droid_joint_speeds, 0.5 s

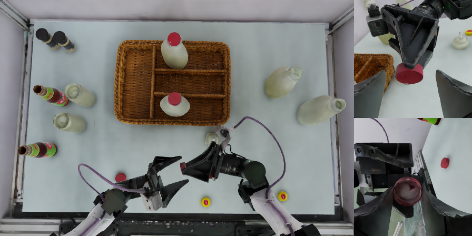R joints 23 95 27 68 -55 73, 244 -30 168, 20 98 0, 29 -6 -95, 37. L joints -41 90 20 77 32 12, 234 -12 172, 28 -95 12, -92 -30 -26, 69. Camera 302 1 1008, 11 0 -99, 1 -100 0

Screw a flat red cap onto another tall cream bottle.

[0.00, 0.00, 0.00, 0.00, 0.00, 0.00, 0.70, 0.00, 0.00, 0.00, -0.01, -0.01, 0.00, 0.65]
